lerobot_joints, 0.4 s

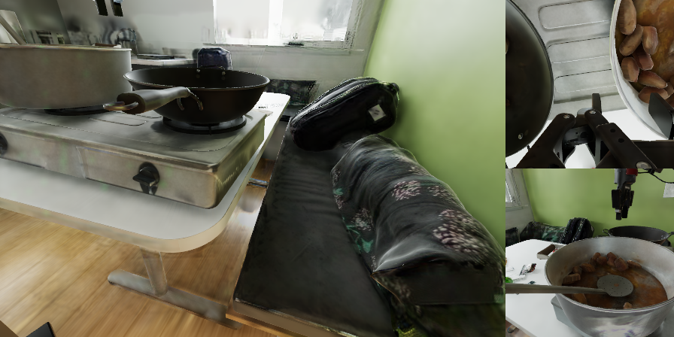R joints 15 4 4 -108 2 115 6, 554 197 356, 0 3 -100, -21 98 3, 53. Camera 259 -478 287, 71 50 -50, 60 -80 5
{"j1.pos": 15.0, "j2.pos": 3.7, "j3.pos": 4.1, "j4.pos": -108.4, "j5.pos": 1.6, "j6.pos": 114.8, "j7.pos": 5.8, "grip.pos": 60}

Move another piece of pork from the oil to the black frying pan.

{"j1.pos": 18.5, "j2.pos": -1.6, "j3.pos": 7.7, "j4.pos": -116.9, "j5.pos": -0.1, "j6.pos": 117.1, "j7.pos": 23.9, "grip.pos": 66}
